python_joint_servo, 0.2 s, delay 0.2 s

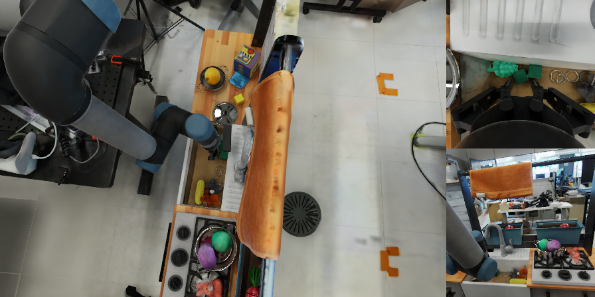R joints -198 -25 97 -171 -86 -24, 654 -51 -70, 16 2 -99, 11 -99 -1, 45. Camera 715 -261 922, -3 21 -98, 99 15 0
arm.servo_j([-3.451, -0.430, 1.693, -2.976, -1.505, -0.415])
arm.gripper.move(0.045)

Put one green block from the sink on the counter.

arm.servo_j([-3.448, -0.416, 1.676, -2.973, -1.505, -0.412])
